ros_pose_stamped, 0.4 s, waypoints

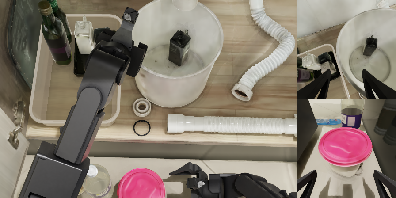R 339 -40 113, 1 92 -40, 100 -1 0, 99. L 607 82 446, 75 -20 -63, -34 -93 -12, 54. Camera 107 22 1234, 42 1 -91, 3 -100 0
right_pose: {position: {x: 0.3394, y: -0.0397, z: 0.1129}, orientation: {x: -0.593, y: -0.590, z: -0.390, w: 0.384}}
right_gripper: {position: 0.0994}
left_pose: {position: {x: 0.6074, y: 0.0821, z: 0.4464}, orientation: {x: 0.885, y: -0.184, z: 0.428, w: 0.022}}
left_gripper: {position: 0.0539}

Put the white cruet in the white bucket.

right_pose: {position: {x: 0.3394, y: -0.0395, z: 0.1128}, orientation: {x: -0.593, y: -0.590, z: -0.390, w: 0.384}}
right_gripper: {position: 0.0995}
left_pose: {position: {x: 0.6129, y: 0.1082, z: 0.4658}, orientation: {x: 0.885, y: -0.101, z: 0.454, w: 0.033}}
left_gripper: {position: 0.0553}
